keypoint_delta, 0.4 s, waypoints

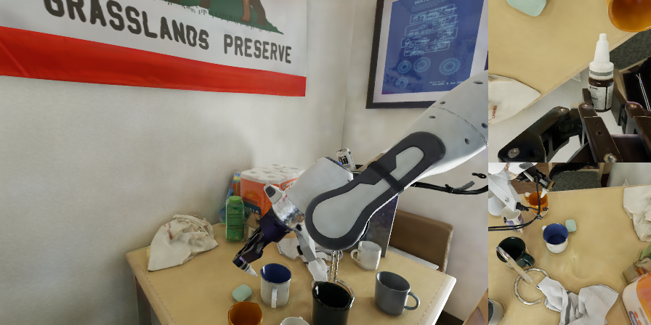R -4 373 551, -63 77 12, -21 -2 -98, 24. Camera 573, 0 21 98, 100 -2 0

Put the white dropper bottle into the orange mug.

R516533441468476470481477517
